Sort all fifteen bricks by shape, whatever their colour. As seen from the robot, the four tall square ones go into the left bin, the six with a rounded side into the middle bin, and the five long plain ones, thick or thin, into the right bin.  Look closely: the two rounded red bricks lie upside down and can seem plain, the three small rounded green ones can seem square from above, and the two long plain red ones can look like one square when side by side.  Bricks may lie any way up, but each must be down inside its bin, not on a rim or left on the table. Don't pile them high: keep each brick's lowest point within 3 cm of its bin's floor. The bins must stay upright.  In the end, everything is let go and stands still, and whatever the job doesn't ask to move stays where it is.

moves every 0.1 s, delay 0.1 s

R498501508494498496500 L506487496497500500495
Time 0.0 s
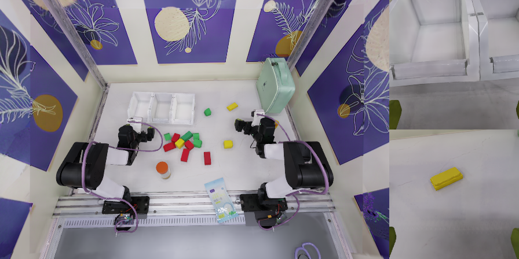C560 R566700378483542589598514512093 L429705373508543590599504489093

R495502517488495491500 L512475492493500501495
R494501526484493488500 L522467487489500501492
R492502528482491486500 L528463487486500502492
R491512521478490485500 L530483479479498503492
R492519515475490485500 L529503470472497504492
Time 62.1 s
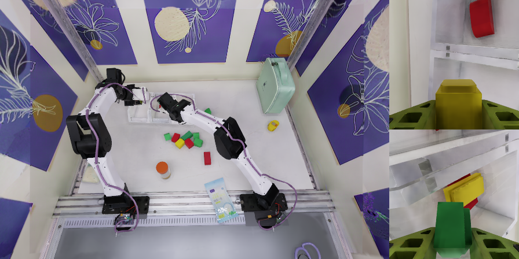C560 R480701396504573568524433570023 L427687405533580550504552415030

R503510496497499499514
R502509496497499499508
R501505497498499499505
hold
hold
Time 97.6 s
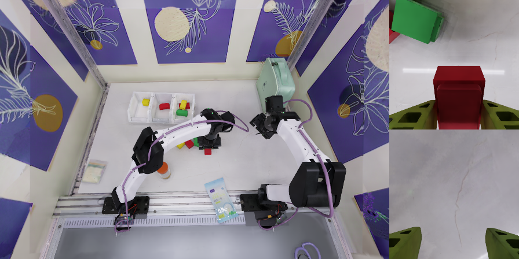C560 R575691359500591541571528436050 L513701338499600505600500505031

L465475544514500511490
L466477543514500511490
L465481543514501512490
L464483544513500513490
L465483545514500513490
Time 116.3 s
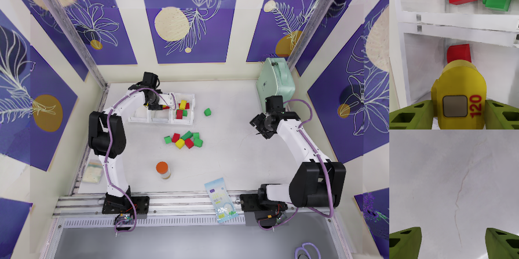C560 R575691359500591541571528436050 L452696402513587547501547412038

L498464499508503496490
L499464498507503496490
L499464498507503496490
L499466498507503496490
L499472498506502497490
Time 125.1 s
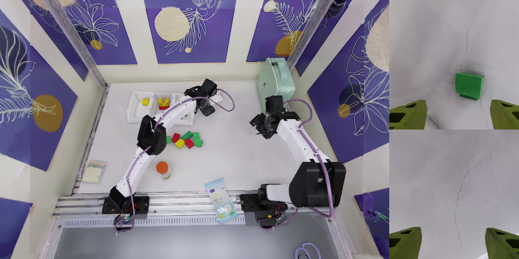C560 R575691359500591541571528436050 L517701400527584547548530418050

L507539513502502498500
L504540510502502498500
L503538508502502498500
L501526506502502498500
L501515505501502499500
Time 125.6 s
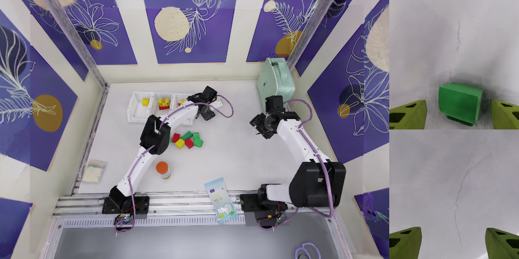C560 R575691359500591541571528436050 L518715401526585546548530418050

L501506505
L500504503500502499500
L500504504
L500504504
L500504503
L500504503
L501504502
L501504502
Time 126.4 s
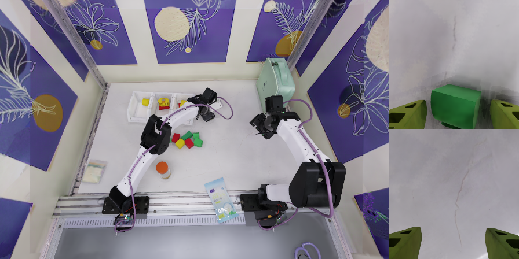C560 R575691359500591541571528436050 L519717401527585546547530417050

L500504502500501500493
L499504501499500500493
L498504501499500500486
L497503501500500501486
L497502501500499501486
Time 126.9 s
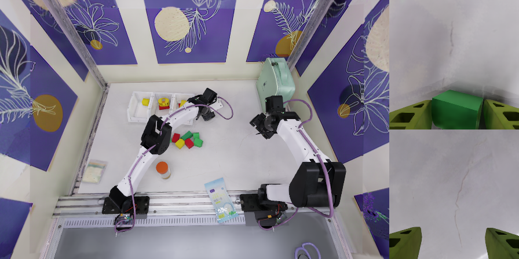C560 R575691359500591541571528436050 L520717401528584546546530417039

L497502500500499501486
L497502500500499501493
L497502500499499501493
L497488501501499499493
L497473500503499498490
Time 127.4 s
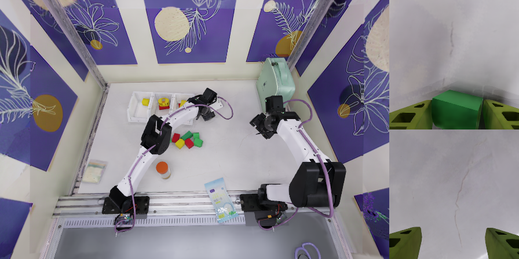C560 R575691359500591541571528436050 L520717401529584546546530417038

L497459500504499497490
L498446500506500496490
L498432500507500495490
L498418500509500494490
L501421500509500493490
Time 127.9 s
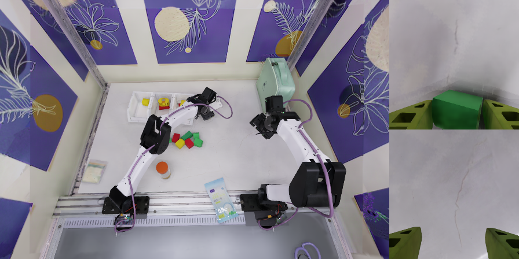C560 R575691359500591541571528436050 L518715402528584546547530417038

L503416500510501492490
L503429499509501494490
L502425499509501494490
L500415499510501493490
L501417500511501493490
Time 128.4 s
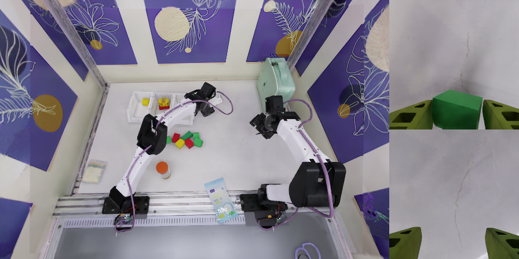C560 R575691359500591541571528436050 L518706402530582549547532418037

L501424500510501493490
L499420499511501493490
L491418498510502495490
L491423498509502495490
L494426498509501495490
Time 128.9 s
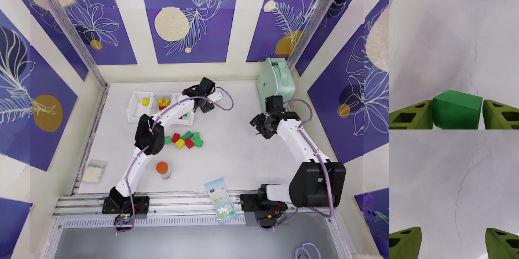C560 R575691359500591541571528436050 L517697403531580551547534418037

L490423497510502495490
L480428494508504499490
L468428494508506502490
L473434494507505501490
L469443492506506503490
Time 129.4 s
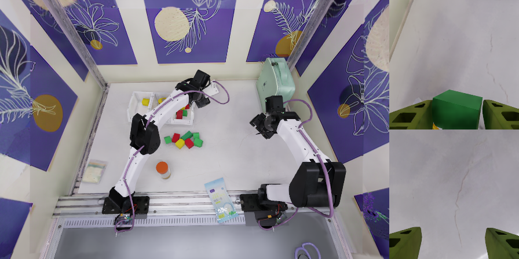C560 R575691359500591541571528436050 L510687405530579553544538419037

L468454488503508505490
L463460486501509508490
L456461486501509509490
L454462486500510509490
L455461484500511509490
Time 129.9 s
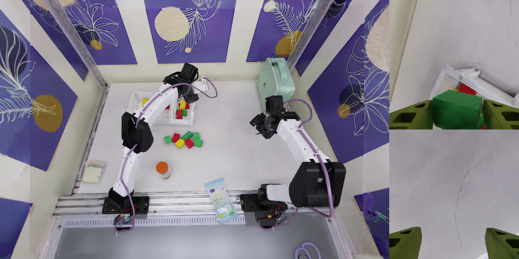C560 R575691359500591541571528436050 L495683406523583551535541416037

L458461484500511509490
L459462483500512509490
L459462483500512509490
L459460483500512509490
L458461483500512509490
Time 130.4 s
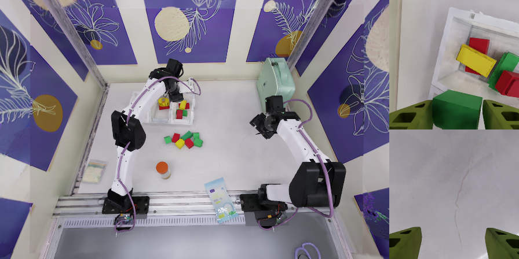C560 R575691359500591541571528436050 L476683405515589543521540411037

L459460484500512508490
L462464485499512507490
L464469485499512507490
L470478485497512506490
L476486484495511506490
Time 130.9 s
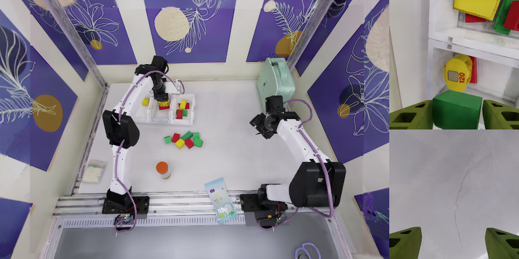C560 R575691359500591541571528436050 L457684405506593536507535407037

L483488485494509505490
L492487487496507502490
L496495488495506502490
L497502488494505501490
L498504489494504501490
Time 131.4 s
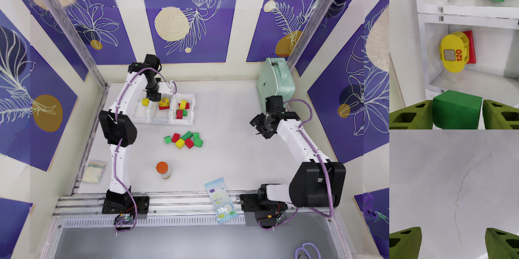C560 R575691359500591541571528436050 L450683404503595531498531405037

L498502490495503500490
L499498490496503500490
L500496491497503500490
L500497490496503500490
L500498491496502500490
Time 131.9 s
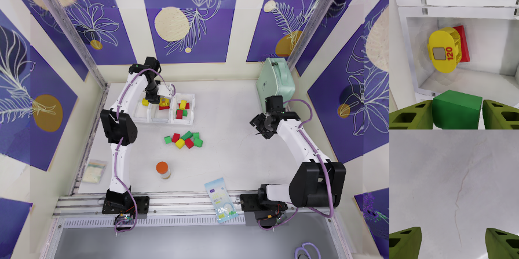C560 R575691359500591541571528436050 L448688403502596527496527404037

L500496491497502500490
L501492491
L502489491
L502489491
L502489491
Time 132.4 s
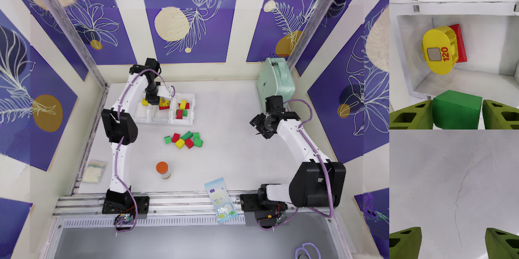C560 R575691359500591541571528436050 L447690403501597524495524403037

L502489491
L503489491
L503489493
L503488495
L503488497
L503488498
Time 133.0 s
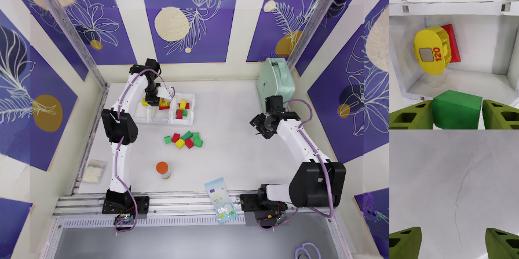C560 R575691359500591541571528436050 L447690401501598521494521402037

L502488500
L502489500
L501494501
hold
L500503501
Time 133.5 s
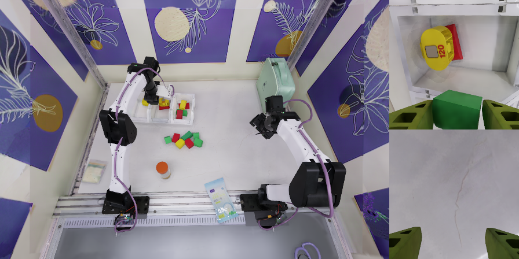C560 R575691359500591541571528436050 L448687401502597524494524403037

L500503501
L500503501
L500503501
L500503501
L500503501
L500503501
L500502501
L500502501
L500513502504500500490
L500523503509500500490
L500530503509500500490
L502522513512500499490
L504517521514500498490
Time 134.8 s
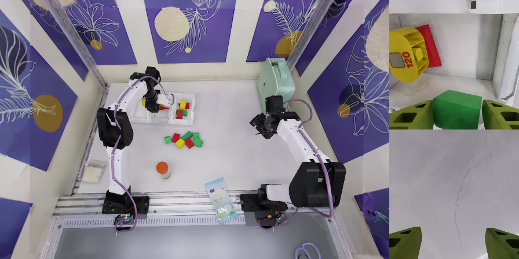C560 R575691359500591541571528436050 L446698396501598520494520402036

L503520518511500499490
L502523513509499499490
L502524513508499500490
L502516511507499500490
L502506510506499500490
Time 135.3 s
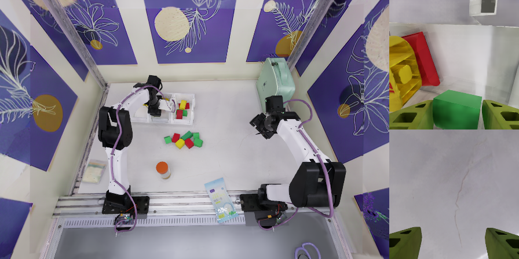C560 R575691359500591541571528436050 L447709398502596526494526404036

L501501509505499500490
L501501505503499501490
L500502503
L500502502
L500503501501499501514
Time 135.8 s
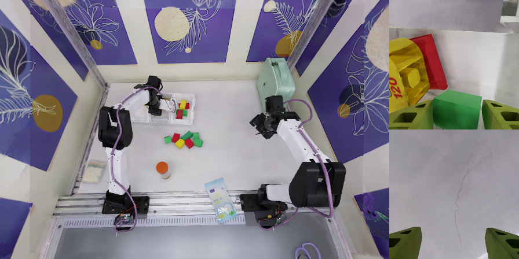C560 R575691359500591541571528436050 L447710401503595530494530405036

L500503500501500501512
L499502500501499501509
hold
L499497501
L499497501
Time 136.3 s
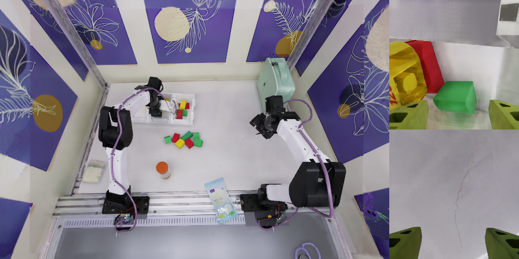C560 R575691359500591541571528436050 L448711400503595531494531405047

L499483500
L500468500
L501454499
L503444498500500500500
L510446487498501500500
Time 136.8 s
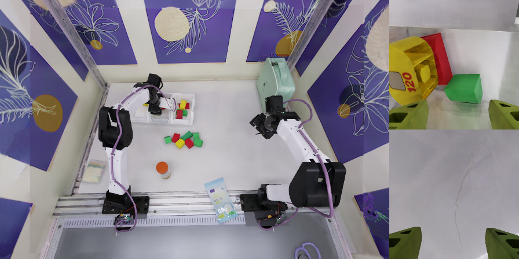C560 R575691359500591541571528436050 L448705402503595532494532406047

L517453476495502501500
L523465466492503502500
L527472462491503502500
L527479461490503502500
L526482461490502503500
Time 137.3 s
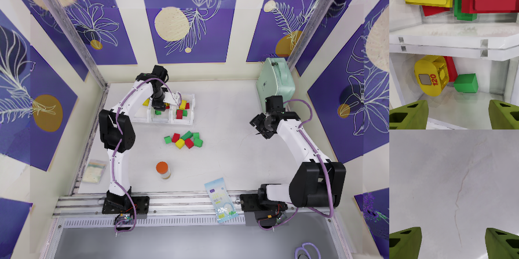C560 R575691359500591541571528436050 L458692396503596529489529405047

L526484462491502502500
L526487462492502502500
L526492461492502502500
L525494462492502502500
L525498463492502502500
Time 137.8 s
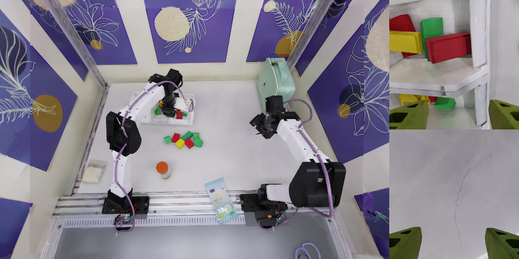C560 R575691359500591541571528436050 L471690384503598520482520404047

L523503462491502503500
L523506462491502503500
L523510461490502503500
L522513461490502503500
L522515461489502504500
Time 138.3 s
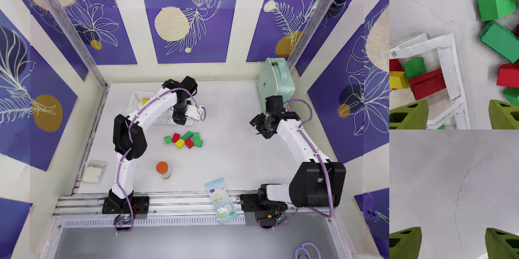C560 R575691359500591541571528436050 L485691372503599515476515404047

L522517461488502504500
L523518462488502504500
L513518471489500504500
L513521473488500504500
L512522475488500504500
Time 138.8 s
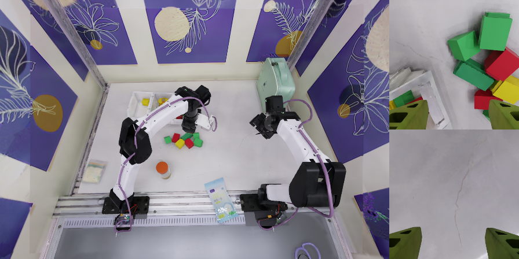C560 R575691359500591541571528436050 L495693361502599511472511405047

L514522474487501504500
L512518478489501503500
L510515480489500502500
L507514482490500502500
L507515482490500502500
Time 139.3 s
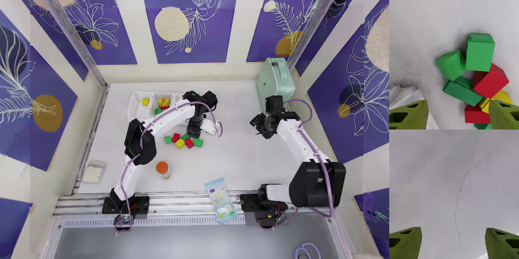C560 R575691359500591541571528436050 L500696356500600507470507405047

L507516481489501502500
L507516482489501502500
L506515483490500502500
L505515484490500503500
L505514483490500503500
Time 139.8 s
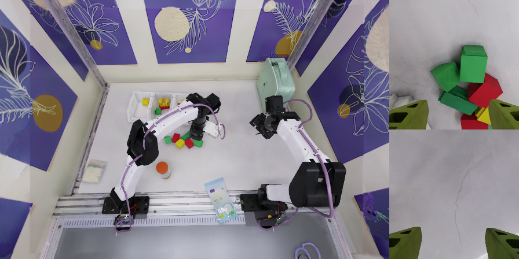C560 R575691359500591541571528436050 L504697354501600505469505405047

L503514485490500503500
L500513486490500503500
L499512488491500503500
L499512489491500502500
L499512489491500502500
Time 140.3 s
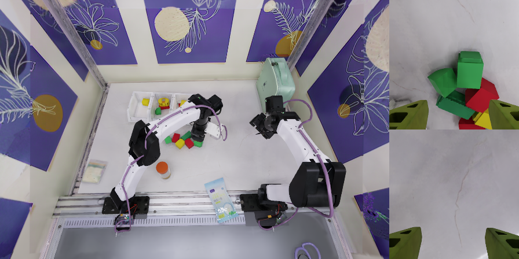C560 R575691359500591541571528436050 L505698352501600504469504405047

L498512489491500503500
L498511490492500503500
L497506493495500502500
L498501495
L499498498
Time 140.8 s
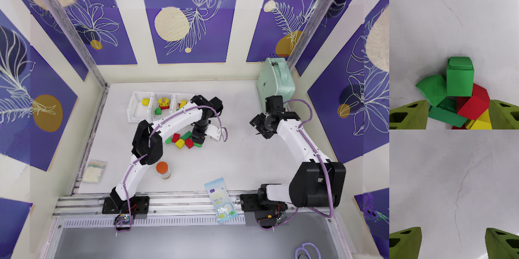C560 R575691359500591541571528436050 L505701350498600497468496405047

hold
hold
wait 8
L502505503500501492505
L504511506499502485505
L505521506498502482500
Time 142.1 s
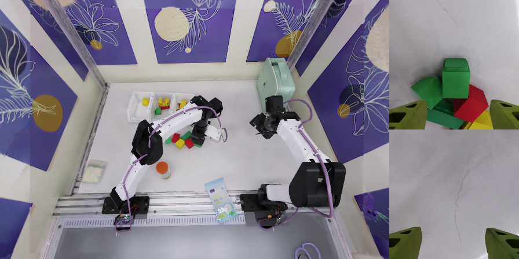C560 R575691359500591541571528436050 L504703348499600494469494405051

L509522512500503479500
L512525515503503482500
L514527513504503486500
L512522510503503491500
L507521503500503495500
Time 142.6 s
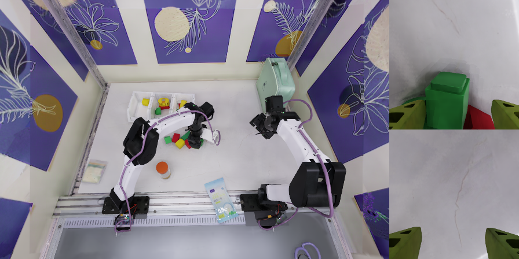C560 R575691359500591541571528436050 L504712349513599493469497405052

L502515499498503498500
L501513499498503499500
L500512500498503500500
L500512500498503500500
L500512500498503500500
L500512500498503500500
L500512500498503500493
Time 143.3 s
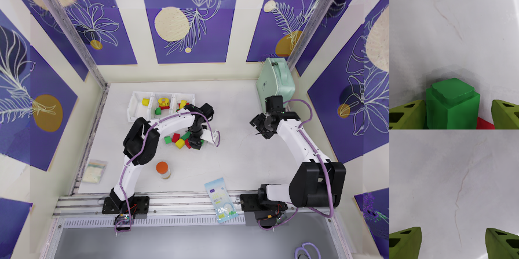C560 R575691359500591541571528436050 L505714349515599492468497405052

L500511500498502500493
L500507501499501499486
L500503503500500499486
L500500503501500499486
L499501502501500500486
